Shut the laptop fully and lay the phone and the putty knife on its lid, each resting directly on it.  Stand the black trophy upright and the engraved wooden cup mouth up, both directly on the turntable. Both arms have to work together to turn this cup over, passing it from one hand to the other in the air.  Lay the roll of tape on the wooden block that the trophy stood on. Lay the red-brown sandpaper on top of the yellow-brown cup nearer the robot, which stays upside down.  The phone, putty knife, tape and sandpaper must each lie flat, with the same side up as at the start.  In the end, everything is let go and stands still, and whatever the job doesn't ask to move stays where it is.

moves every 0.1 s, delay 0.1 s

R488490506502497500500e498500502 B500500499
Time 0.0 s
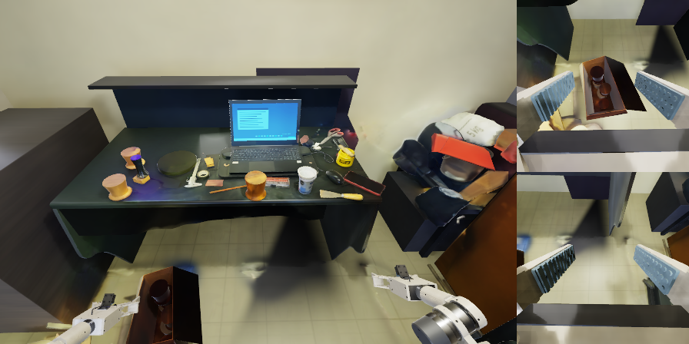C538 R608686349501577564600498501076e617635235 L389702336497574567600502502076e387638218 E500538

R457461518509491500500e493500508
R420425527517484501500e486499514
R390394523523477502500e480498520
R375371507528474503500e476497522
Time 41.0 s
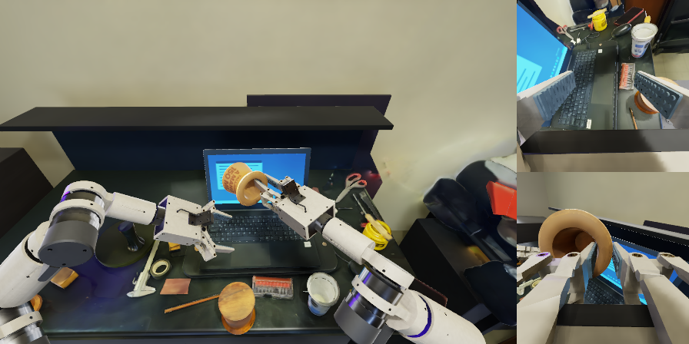C538 R503593359441515580579486560020e596624276 L486621340567567532509536407075e392610289 E500538

L498485502520507509500e500493505
L500487500515506506500e500496503
L499493500509503503500e500498501
L500497500503501501500e500499500
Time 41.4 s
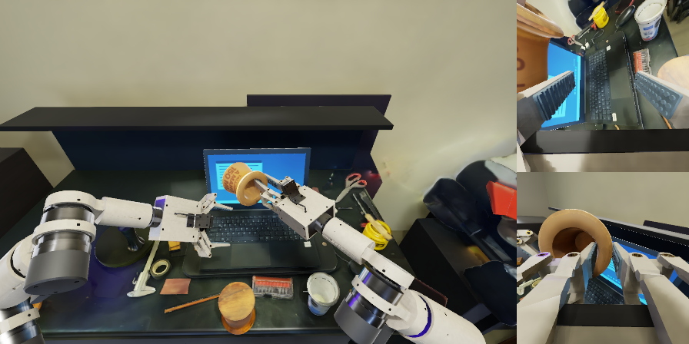C538 R503593359441515580579486560020e596624276 L485616340562565543497557418075e392607290 E500538

hold
hold
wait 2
R501504501496501502490e498499501
R503515504487503506490e495497502
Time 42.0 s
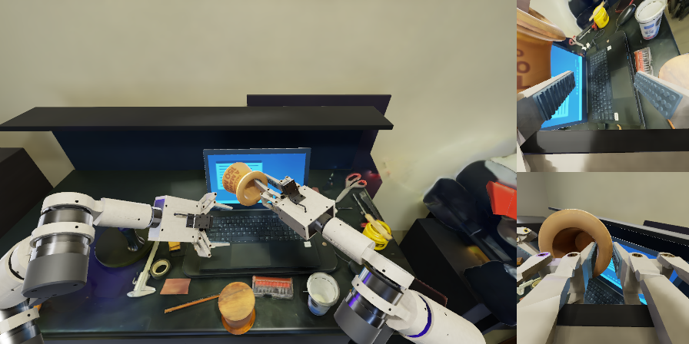C538 R504594359442516580579489560020e595623276 L486616340562566543496557418075e392607290 E500538

R504528504477505511490e492496503
R503539500468508515490e489494504
R501545493463510516490e487493505
R498545483462510515490e487493504
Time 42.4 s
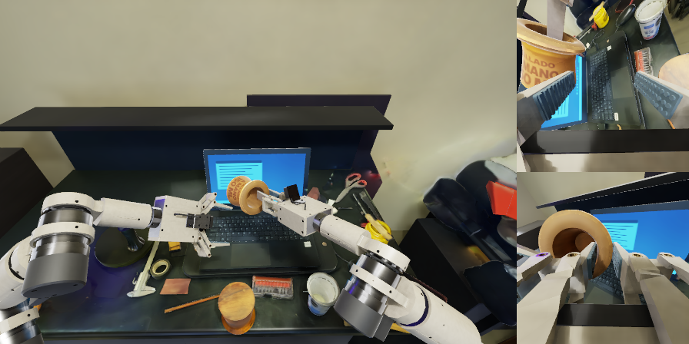C538 R505611359445542572584531545020e591621278 L486616340562566543496557418075e392607290 E500538

R495542475462509514490e487493504
R494534472468508510490e489494503
R495524474476506506490e491495502
R496513483485503504490e495497501
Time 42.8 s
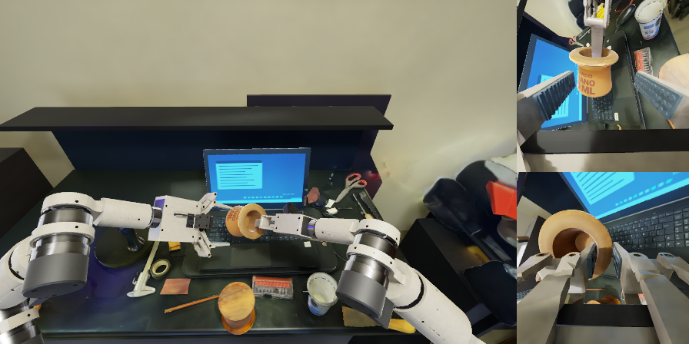C538 R503627347445566552581558512020e586619279 L486616340562566543496557418075e392607290 E500538

R499504494495501502490e498499500
hold
hold
hold
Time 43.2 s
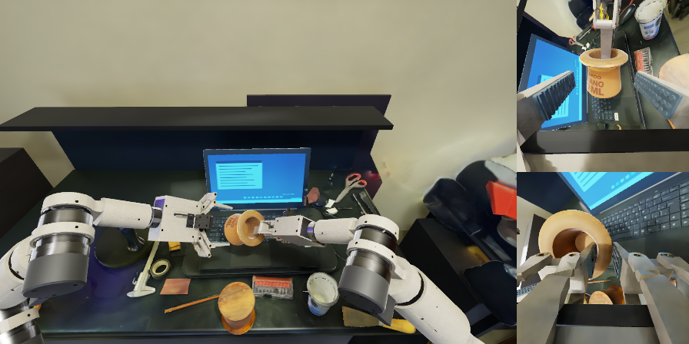C538 R503628345445567549580560509020e585618279 L486616340562566543496557418075e392608290 E500538

hold
L503504502
L507508505
L508510506499500499500
L508509506e515513492
L507509505e517513491
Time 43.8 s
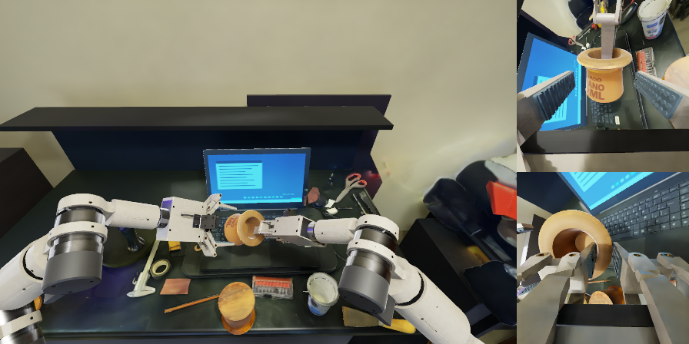C538 R503628345445567549580560509020e585618279 L489619343563565542496557418075e394609289 E500538

L508508503499500498500
L506506504
L506506504
L505506503e512506495
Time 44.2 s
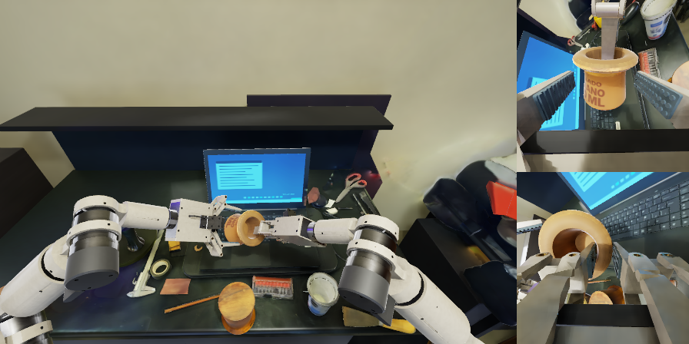C538 R503628345445567549580560508020e585618279 L492622345564565542498556417075e399613287 E500538

L505505502e513507494
L505504502
L504504502
L503504502
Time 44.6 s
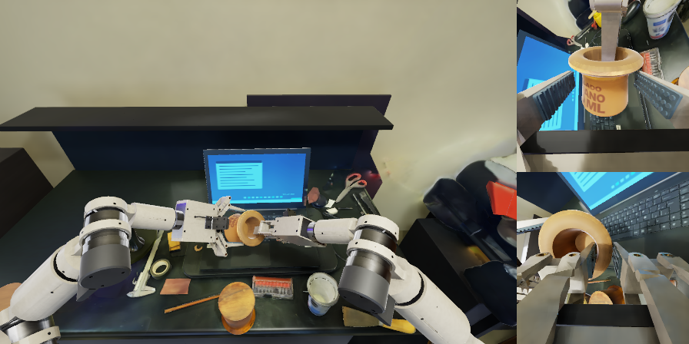C538 R503628345445567549580560508020e585618279 L493624346564565542498556417075e402615285 E500538

L503504502
L503503502e511504495
L503502501e512504495
L503502501
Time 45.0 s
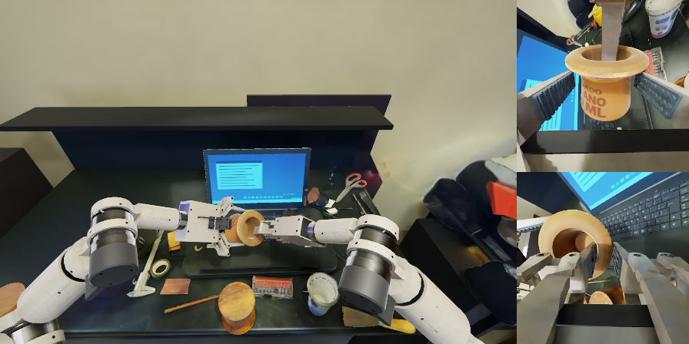C538 R503628345445567549580560508020e585618279 L494625347564565542497556417075e404615284 E500538

L502502501
L502502501
L502502501
L502502501
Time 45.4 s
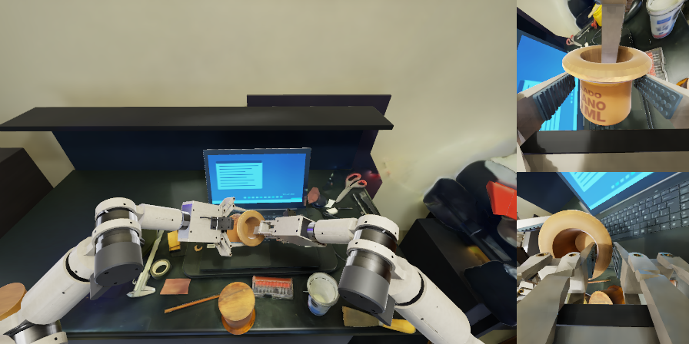C538 R503628345445567549580560508020e585618279 L495626347564565542498556417075e405616284 E500538

L501502501
L501502501
L502502501
L502501501e506501498
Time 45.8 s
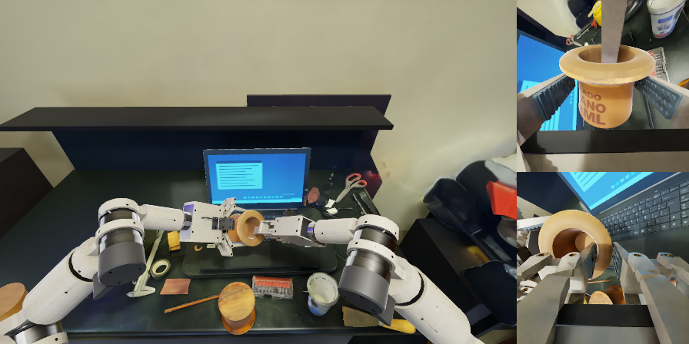C538 R503628346445567549580560508020e585618279 L496627348564565542498556417075e406616284 E500538

L501501501
L501502500
L502502501
L502501501
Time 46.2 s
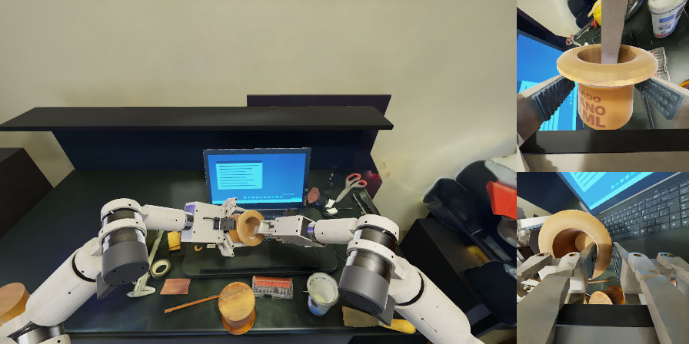C538 R503628346445567549580560508020e585618279 L497628348564565542497556417076e407617283 E500538

L501501500
L500501500499500500460
L500500500499500500460
L500499501500500500460
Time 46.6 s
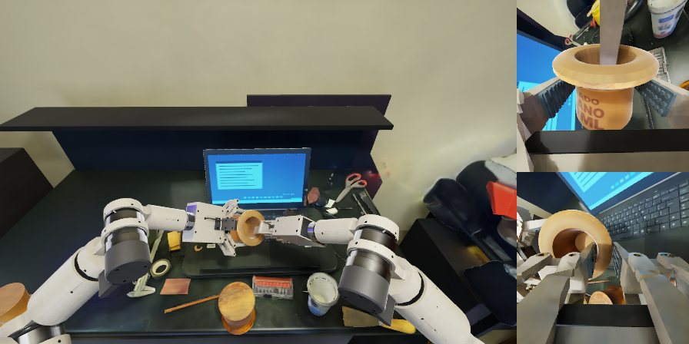C538 R503628346445567549580560508020e586618279 L497628348564565541497555417072e407616283 E500538

L500500500500500500460
L500500500500500500460
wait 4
R500500500500500500525
R500500500500500500525
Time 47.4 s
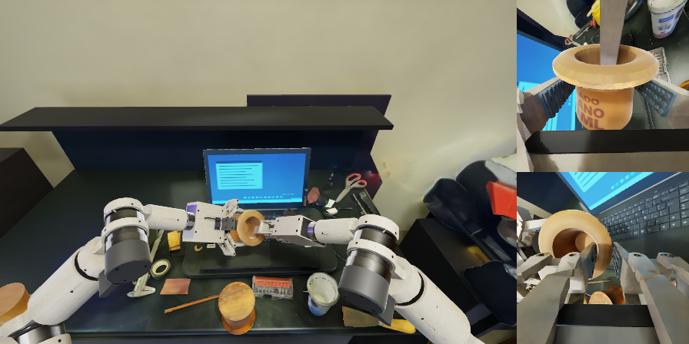C538 R503628346445567549580560508021e586618279 L497628348564565541497555417072e407616283 E500538

R500500501500500500521
R500500501500500500506
hold
hold
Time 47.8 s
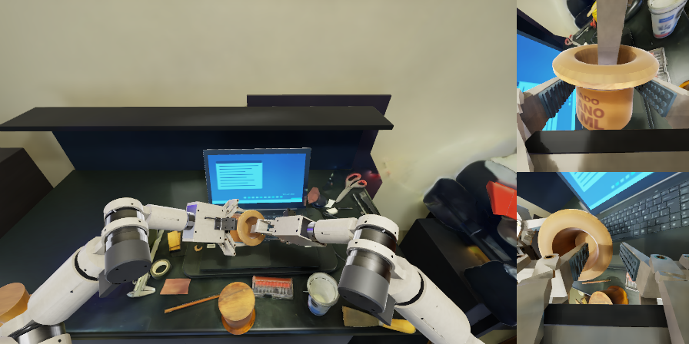C538 R503628346445567549580560509044e586618279 L497628348564565541497555417072e407616283 E500538

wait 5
R505494495e500499501
R517480484e504499502
R526472478e506499504
R522478483e505499503
R509490493e502500501
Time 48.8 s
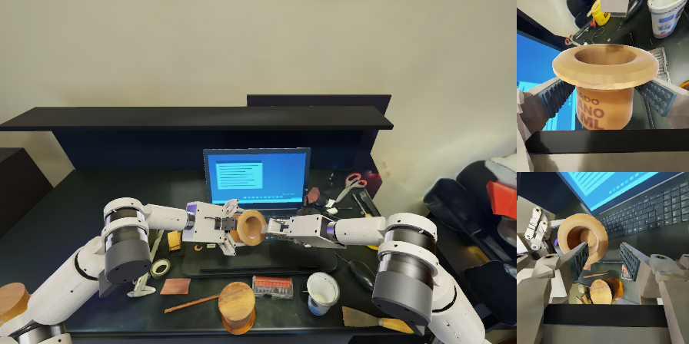C538 R511620339445567549580559508044e587618280 L497628348564565541497555417072e407616283 E500538

R501498499
hold
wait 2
R500501498500499499500e501500500
R500506491500497497500e502500501
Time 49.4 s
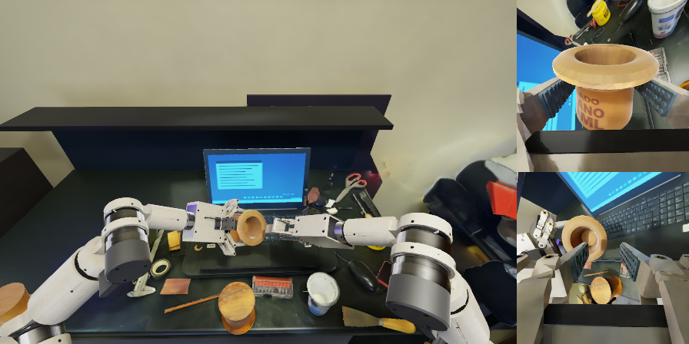C538 R513619338445568549580559509044e588618280 L497628348564565541497555417072e407616283 E500538

R499511483498493495500e505500502
R500517475497489492500e506498504
R503522467496486490500e509498504
R507527460495484488500e511497505
